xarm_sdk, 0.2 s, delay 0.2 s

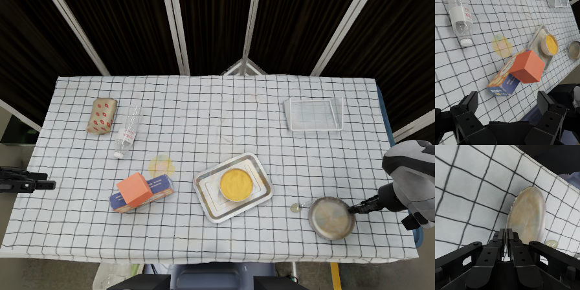R 314 -448 73, -16 38 -91, -36 84 41, 4. L 345 420 243, 14 -65 -75, -36 -73 58, 78. Camera 219 -12 833, 37 0 -93, 2 -100 1
right.set_servo_cartesian([314.4, -448.2, 73.1, 155.6, 0.1, -156.9])
right.set_gripper_position(44)
left.set_servo_cartesian([345.2, 419.9, 243.4, 142.2, -19.5, -11.6])
left.set_gripper_position(777)

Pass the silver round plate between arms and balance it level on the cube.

right.set_servo_cartesian([325.9, -436.4, 143.8, 152.5, 0.0, -158.4])
right.set_gripper_position(3)
left.set_servo_cartesian([345.2, 419.8, 243.3, 142.2, -19.5, -11.6])
left.set_gripper_position(776)
